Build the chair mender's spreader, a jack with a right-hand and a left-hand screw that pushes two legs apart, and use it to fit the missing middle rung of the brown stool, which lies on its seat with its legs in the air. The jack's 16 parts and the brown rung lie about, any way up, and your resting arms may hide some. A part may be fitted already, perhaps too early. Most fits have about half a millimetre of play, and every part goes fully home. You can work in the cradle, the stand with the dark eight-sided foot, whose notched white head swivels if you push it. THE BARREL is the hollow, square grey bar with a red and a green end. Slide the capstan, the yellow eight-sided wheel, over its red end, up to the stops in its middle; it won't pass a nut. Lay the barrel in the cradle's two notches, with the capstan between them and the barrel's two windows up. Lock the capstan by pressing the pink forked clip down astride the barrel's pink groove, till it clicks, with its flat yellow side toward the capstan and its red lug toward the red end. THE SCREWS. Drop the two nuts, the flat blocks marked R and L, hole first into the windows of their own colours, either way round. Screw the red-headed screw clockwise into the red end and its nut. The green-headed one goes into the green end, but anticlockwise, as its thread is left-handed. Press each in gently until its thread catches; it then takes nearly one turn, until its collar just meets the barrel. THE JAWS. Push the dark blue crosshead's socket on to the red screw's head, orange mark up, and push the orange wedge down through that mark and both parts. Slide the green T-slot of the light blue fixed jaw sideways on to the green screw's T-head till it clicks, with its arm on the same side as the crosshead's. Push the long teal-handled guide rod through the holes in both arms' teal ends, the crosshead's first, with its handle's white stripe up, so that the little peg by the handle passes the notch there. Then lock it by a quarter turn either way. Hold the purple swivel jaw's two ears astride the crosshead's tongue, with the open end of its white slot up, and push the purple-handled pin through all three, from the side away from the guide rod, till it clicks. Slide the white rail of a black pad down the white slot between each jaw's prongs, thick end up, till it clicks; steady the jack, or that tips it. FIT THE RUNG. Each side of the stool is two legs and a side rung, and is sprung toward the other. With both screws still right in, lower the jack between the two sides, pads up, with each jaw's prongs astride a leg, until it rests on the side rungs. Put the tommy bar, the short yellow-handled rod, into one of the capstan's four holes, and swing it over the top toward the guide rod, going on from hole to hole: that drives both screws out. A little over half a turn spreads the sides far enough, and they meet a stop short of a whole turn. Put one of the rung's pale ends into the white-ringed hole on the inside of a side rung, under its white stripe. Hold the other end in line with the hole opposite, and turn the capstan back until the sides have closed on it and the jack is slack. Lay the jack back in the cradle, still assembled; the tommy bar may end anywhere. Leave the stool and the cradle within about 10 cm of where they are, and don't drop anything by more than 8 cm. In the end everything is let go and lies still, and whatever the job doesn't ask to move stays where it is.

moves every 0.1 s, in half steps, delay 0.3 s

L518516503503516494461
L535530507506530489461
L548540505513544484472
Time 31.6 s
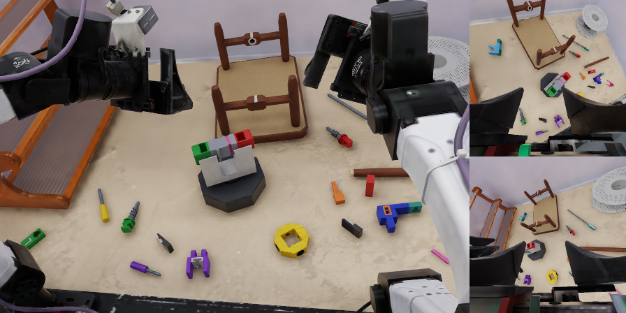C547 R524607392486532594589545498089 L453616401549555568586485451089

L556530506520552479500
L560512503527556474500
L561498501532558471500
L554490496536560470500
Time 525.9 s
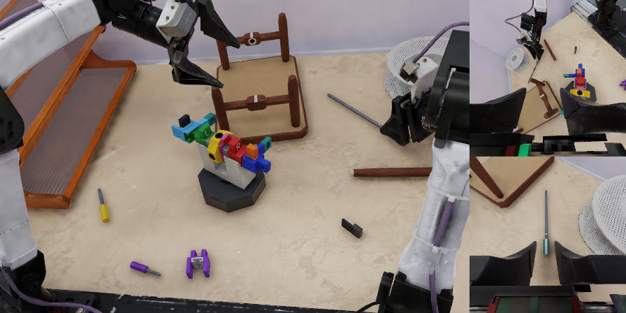C547 R557666421446537576582503557040 L482609410588540472456543421077

R504530499
R504528499
R504526499
R504522499
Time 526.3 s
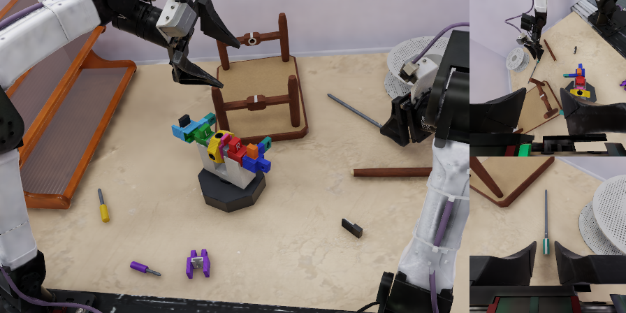C547 R557667421446537576582503557040 L482609410588540472456543421077

R504514499
R504506501
hold
hold
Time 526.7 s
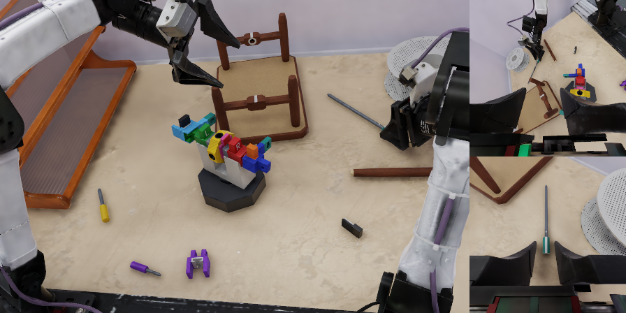C547 R557670420446538575582503557040 L482609410588540472456543421077

hold
R498500500500500502466
R498500500500500502466
R498500500500500502476
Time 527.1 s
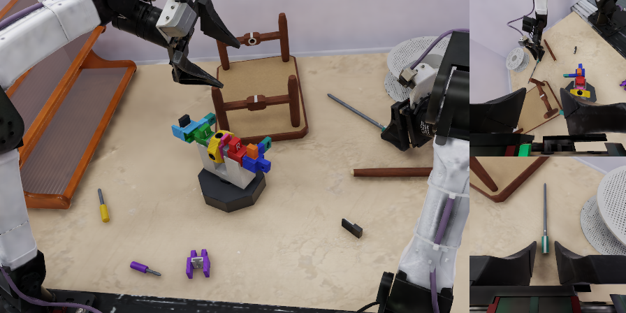C547 R557670420447539575582502557040 L482609410588540472456543421077

R498500500500500502492
R498500500500500502492
R498500500500500502492
R498470500
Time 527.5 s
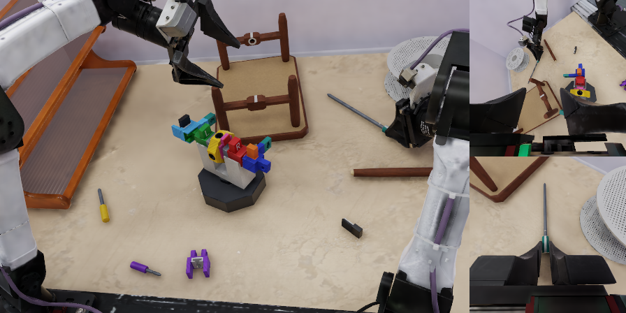C547 R557670420447539576582502557015 L482609410588540472456543421077

R496440499
R496440499
R498442502
R503450507
R504460509
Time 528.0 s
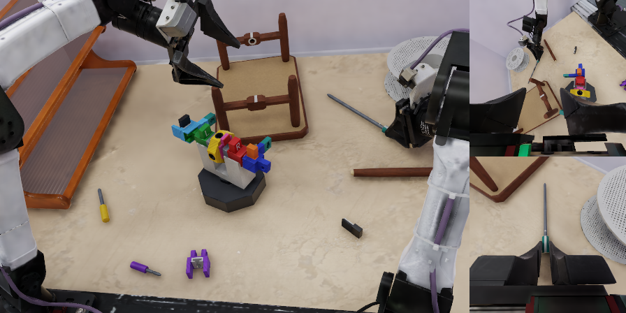C547 R557670420447539575582503556015 L482609410588540472456543421077

R504462511
R504460513507500497490
R504462513507500497490
R504470509505500497490
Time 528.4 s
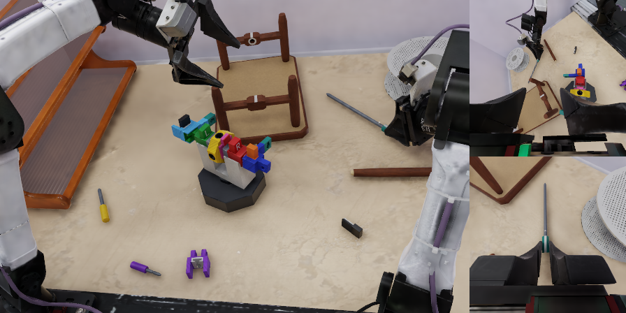C547 R556668419447540574582505556015 L482609410588540472456543421077

R503484505
hold
R499508496
R498508498
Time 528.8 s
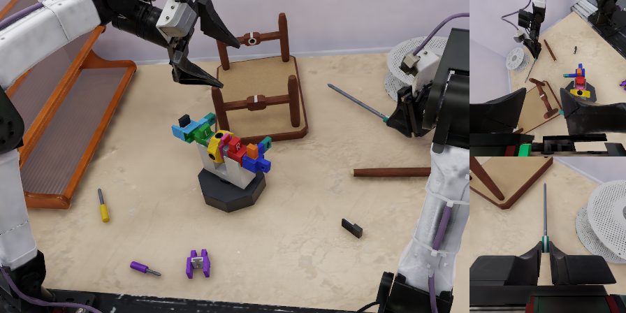C547 R557662421447539576583502556015 L482609410588540472456543421077

R500506498
R500506498
R500506498
R498506500
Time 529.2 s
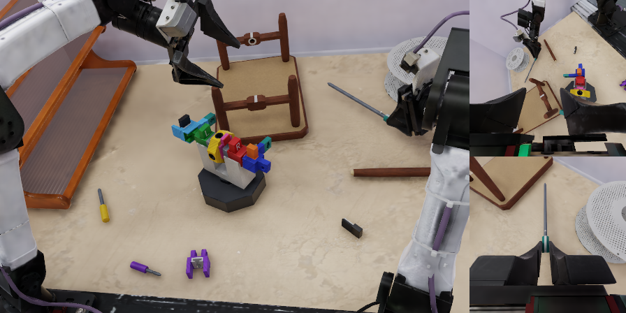C547 R557662420447539576583503556015 L482609410588540472456543421077

R498506498
R500506498
R500506498
R500506498
R498506498
R500506498
R500506498
R500506498
R498506500
R493490472496494499490 L502504480509502498500
R489476447494488499490 L501508460517506495500
R483460426490484498490 L503512442523508494500
R477440414494482501490 L502496435534510490500
R468432409495478505490 L501482437541510485500
R458438405494478509490 L498486445544510484500
R449446401492478513490 L493504448541508485500
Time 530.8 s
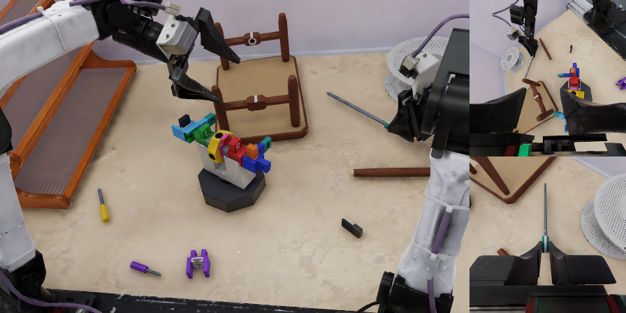C547 R557661415446543572581503559015 L481614404586541471453544423077

R445448400491478515490 L493522452539508485500
R443446402493478517490 L491536452537506486500
R439444401496480520490 L490544457535504486500
R436444403498482520490 L490544464535504486500
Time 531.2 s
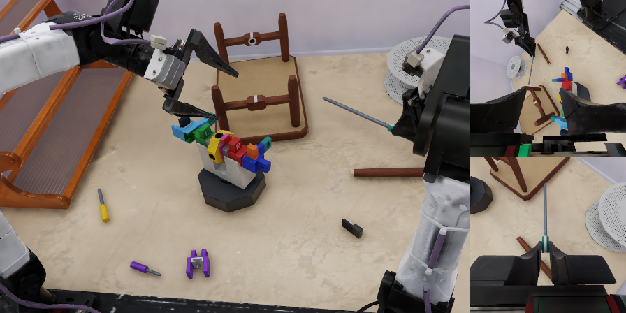C547 R554653404442546567576503564015 L479615392587541472452557434077

R434442405498484520490 L490544468533504486500
R432442406500484522490 L497524485526502489500
R430444408502486525490 L502504498520500489500
R431450412501488527490 L508486510516498491500
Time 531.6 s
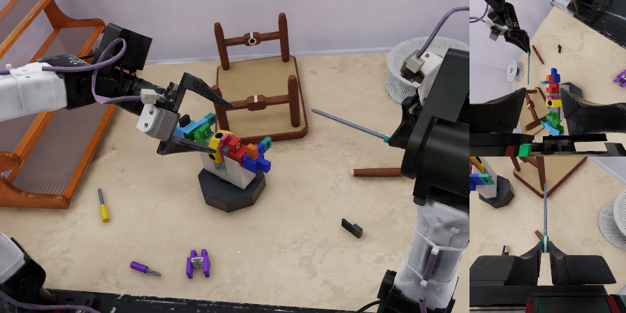C547 R549647391436546561571506570015 L476625383587541473451566443077

R440458430500490524490 L506488509511498494500
R446462441502492525490 L503494505509498496500
R450468450502494523490 L502496502507498497500
R454470453502498523490 L500498500507500497500
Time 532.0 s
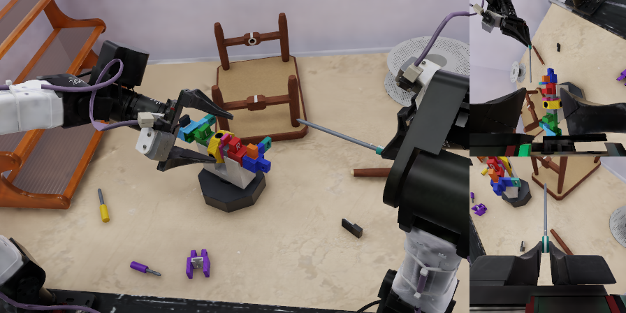C547 R542641380431543558567508574015 L476627382588540475453571448077

R457468459504498521490
R463468467504500521490
R466470473504500521490
R470474476502500521490
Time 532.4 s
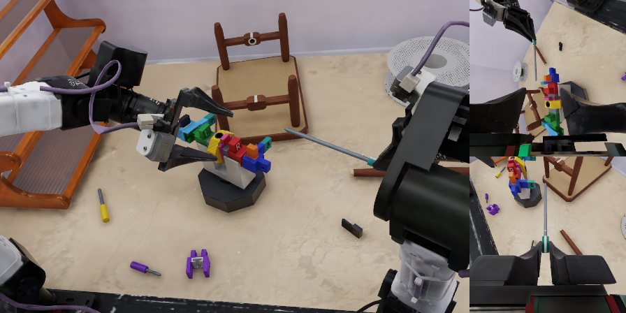C547 R537640373427541555563510577015 L476627382589539476454573450077

R469472478503502519490
R471472478503502519490
R471472478503502519490
R477472483501502518490
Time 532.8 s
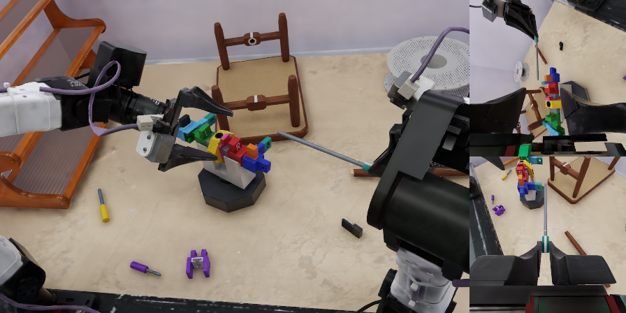C547 R534639370425538554562511578015 L476626382589539477454574451077

R480476488501504518490
R483476493501504516490
R485476495501504516490
R487476496501504516490
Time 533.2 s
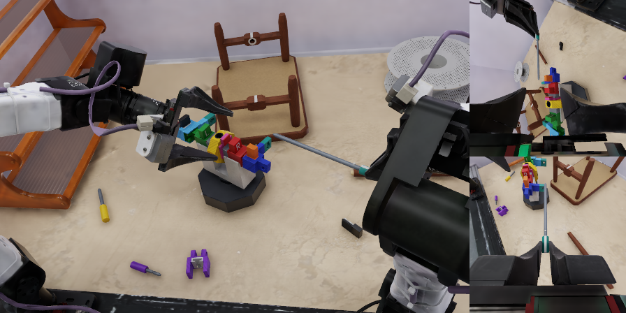C547 R533638368424537554561510579015 L476626382589539477454574451077

R487476496499504516490
R489480496499504514490
R490484498500502510490
R494490499
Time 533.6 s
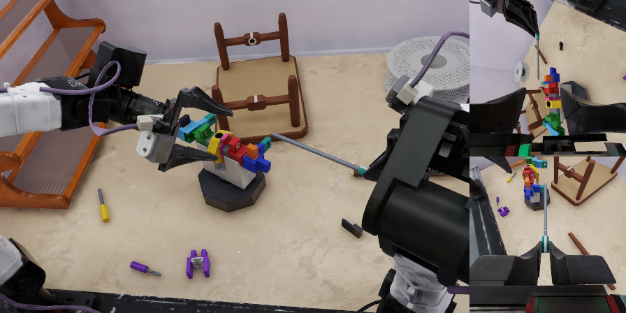C547 R532638367424535554561511578015 L476626382589539477454574451077

R498494500
hold
hold
hold
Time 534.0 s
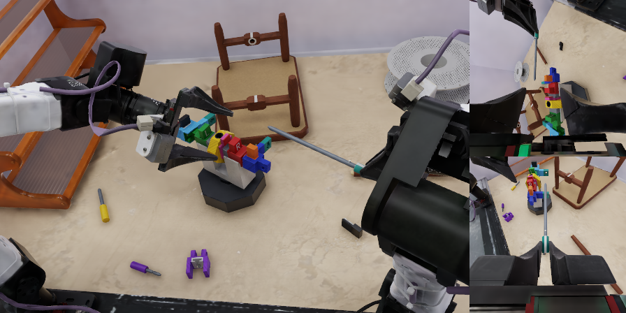C547 R531635367423531555561515578015 L476626382589539477454574451077

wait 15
R503516496498500498490
R504530491496500499490
R504542487
R499552482492500501490
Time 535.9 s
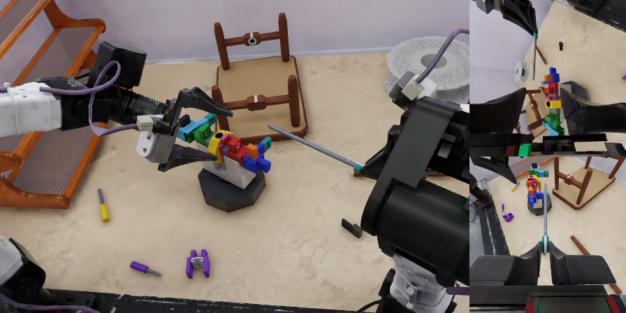C547 R531635367423531556561514578015 L476627382589539477454574450077

R497546481491500502490
R495542483492500501490
R497536485493500503490
R495538485491500502490
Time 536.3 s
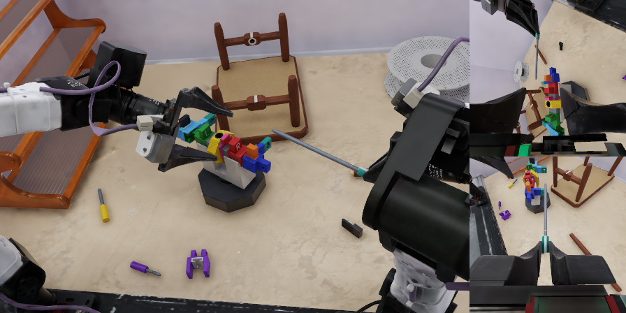C547 R532638366424532556562513577015 L476627382589539477454574450077

R497536485491500504490
R494530487491500504490
R490528490493498505490
R483524495493498505490
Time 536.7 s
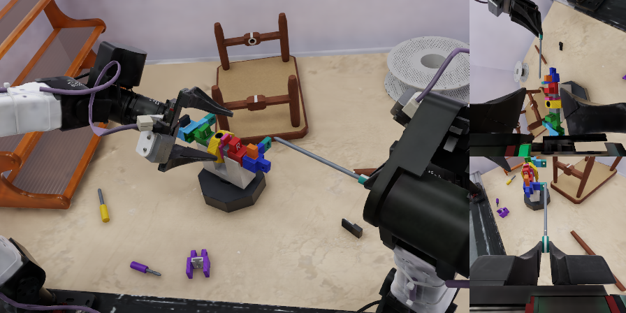C547 R532642365424533557563513577015 L476627382589539477454574450077

R481522494493498505490
R483518495491500506490
R483512493491500506490
R483510491493500507490
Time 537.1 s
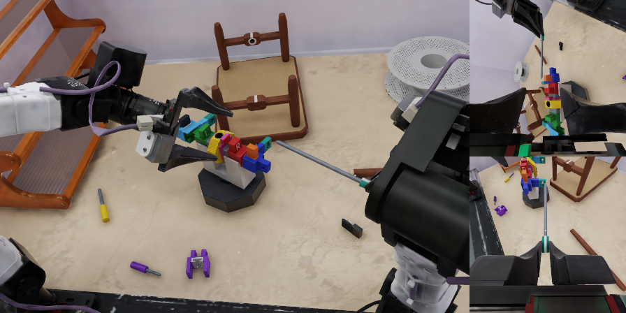C547 R533644365425533557563512576015 L476627382589539477454574450077

R484510489493498507490
R482510489493498507490
R485506491493498507490
R491504494495500505490
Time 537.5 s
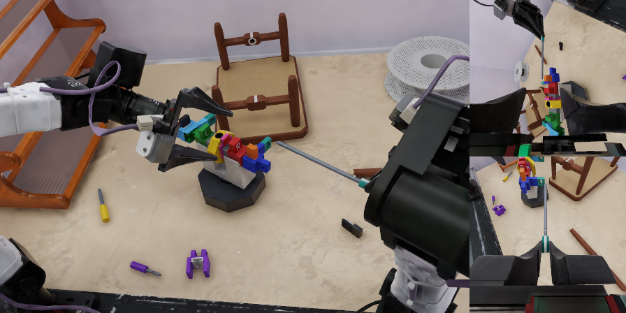C547 R533645366425534557564512576015 L476627382589539477454574450077

R496500497
hold
hold
hold
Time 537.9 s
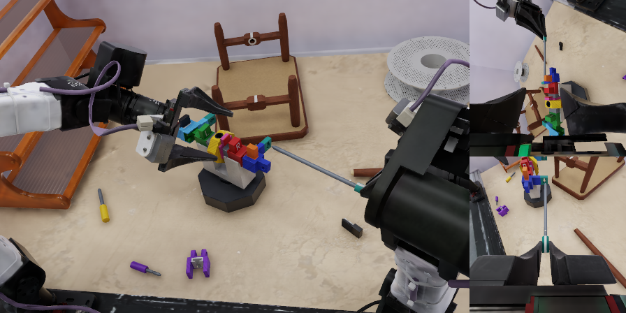C547 R531646365424533556563516576015 L476627382589539477454574451077

R500498502
R498498502
R497496504
R495496505
R497496506
R499498504
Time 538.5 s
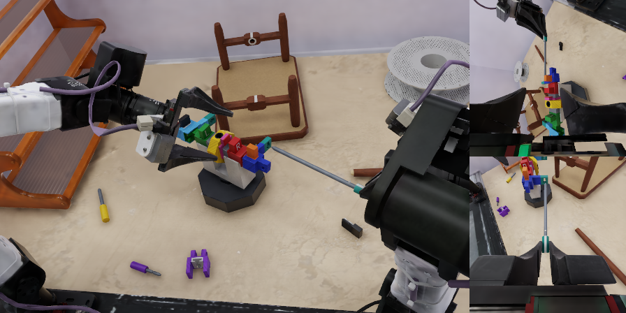C547 R531646364424533556563517576015 L476627382589539477454574450077

hold
hold
hold
hold
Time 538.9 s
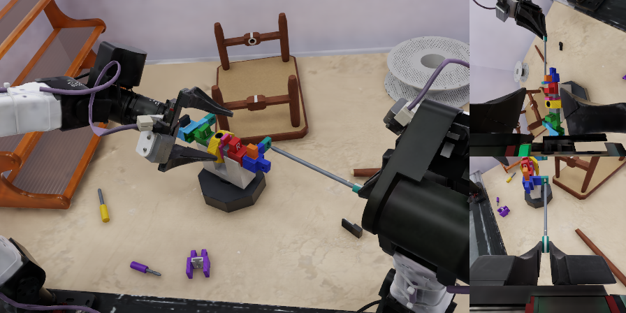C547 R530646365424534555563517576015 L476627382589539477454574451077

hold
hold
R500498502
hold
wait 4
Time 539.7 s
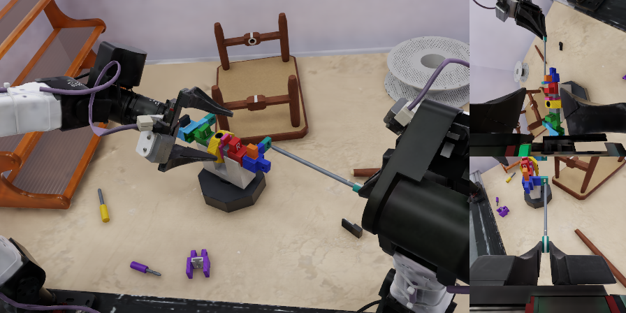C547 R530646365424534556563516576015 L476627382589539477454574451077

hold
R500500502
R497500504
R495500505
R495500505
R495498505
R495498505
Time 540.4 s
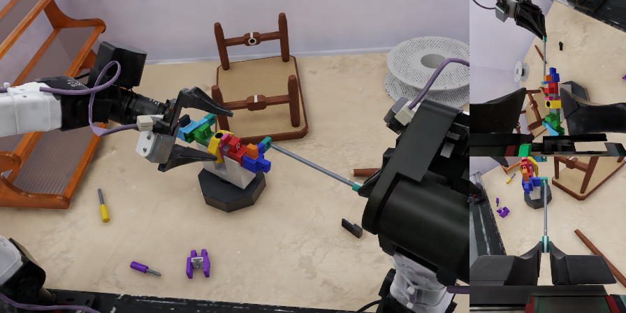C547 R530646365424533556563517576015 L476627382589539477454574451077

R495496505
R495496505
R497496504
R497498504
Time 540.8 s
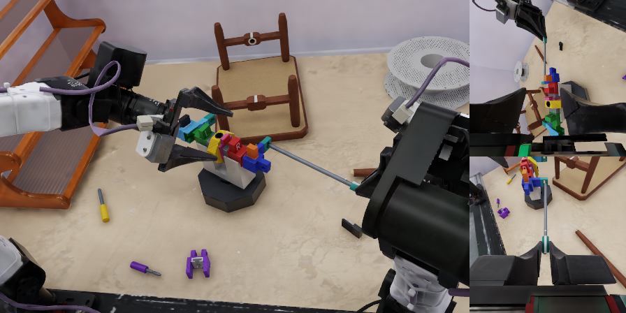C547 R529646366424533555563518576015 L476627382589539477454574451077

R500498502
hold
R502496502
hold
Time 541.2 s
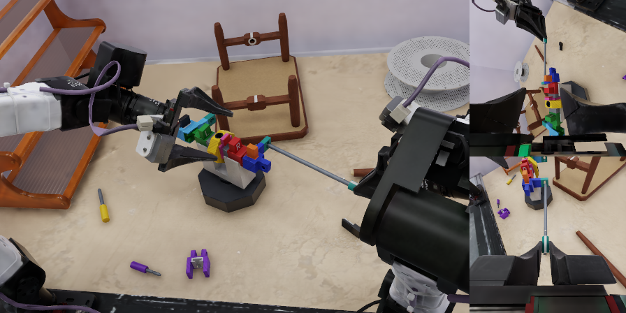C547 R528646366424533555563518576015 L476627382589539477454574451077

hold
hold
R497500506
R492500509
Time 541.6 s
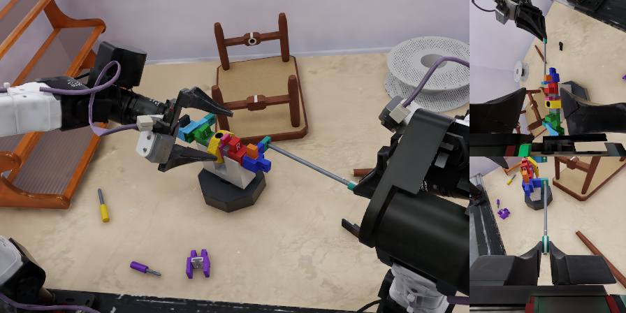C547 R528646366424533556563518576015 L476627382589539477454574451077

R490500510
R490500512
R490500512
R490502512
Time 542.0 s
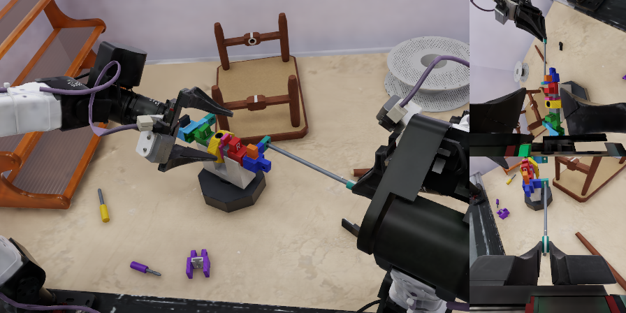C547 R528646367424533555563516576015 L476627382589539477454574451077

R489502514
R487502514
R489502514
R489502514
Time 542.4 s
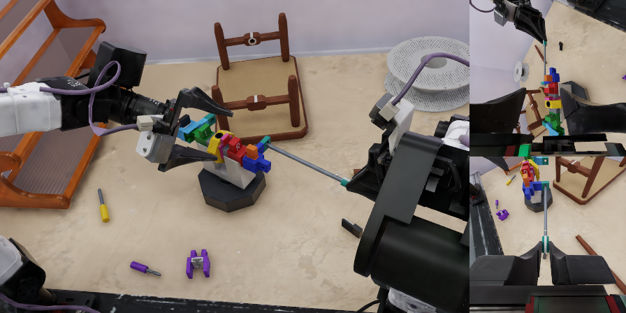C547 R525645368424533555562516577015 L476627382589539477454574451077

R489504514
R490504512
R490504512
R490504512
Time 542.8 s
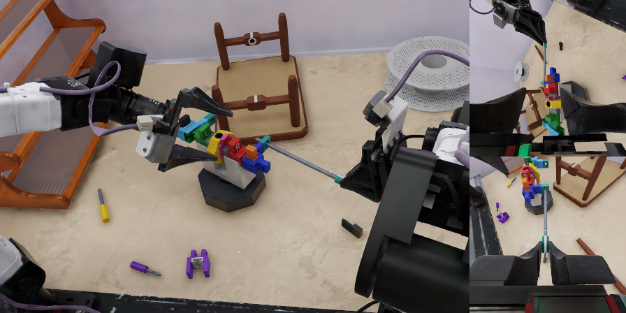C547 R523645370423532556562516577015 L476627382589539477454574451077

R492508513
R490510512494502497490
R490510512494502497490
R490510510494502497490
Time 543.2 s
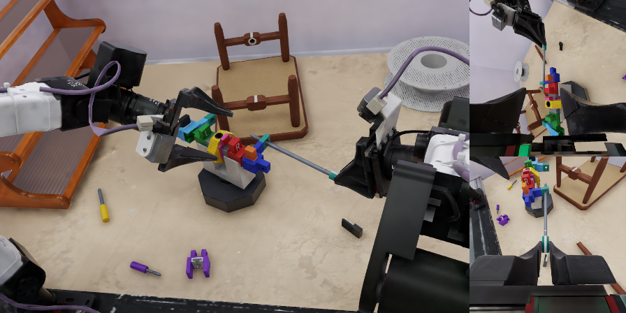C547 R521644372423531556562516577015 L476627382589539477454574451077

R490510510494504497490
R490510512496504497490
R490510512
R490508512
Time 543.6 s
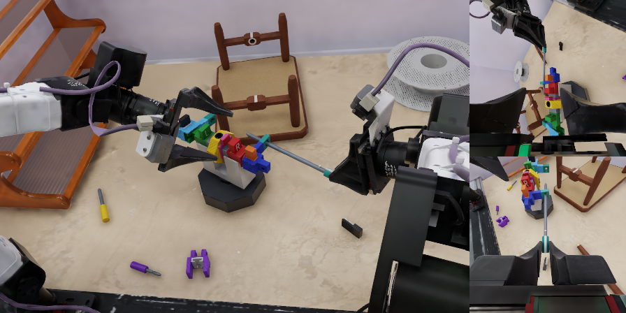C547 R519644373423532555562516577015 L476627382589539477454574451077

R489506514
R489506514
R489506514
R489506514
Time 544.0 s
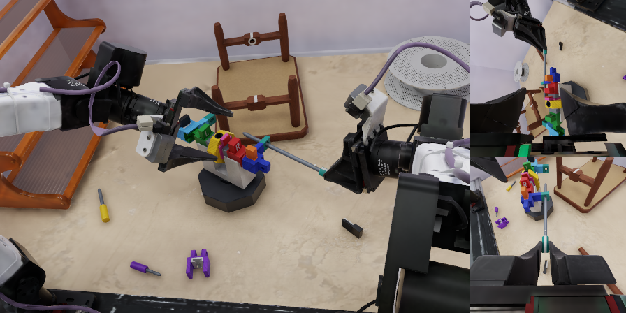C547 R517645375423532555562517577015 L476627382589539477454574451077

R489506514
R489506514
R487508514
R489508514
